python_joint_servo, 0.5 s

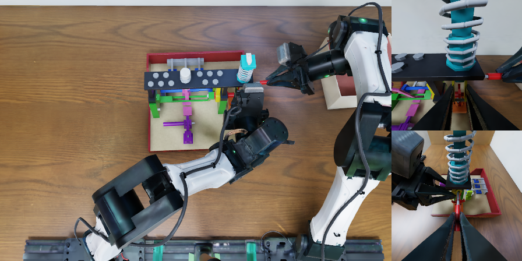R joints -7 125 110 -89 -56 -106, 398 -162 183, -3 84 -55, 100 4 1, 9. L joints -60 114 67 19 -58 -24, 377 -90 159, 97 4 -24, 4 -100 0, 22. Camera 24 27 900, 32 0 -95, 0 -100 0
right.servo_j([-0.118, 2.183, 1.915, -1.548, -0.977, -1.858])
right.gripper.move(0.009)
left.servo_j([-1.040, 1.998, 1.175, 0.339, -1.009, -0.419])
left.gripper.move(0.022)

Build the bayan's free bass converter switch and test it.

right.servo_j([-0.107, 2.179, 1.913, -1.534, -0.980, -1.840])
right.gripper.move(0.000)
left.gripper.move(0.000)
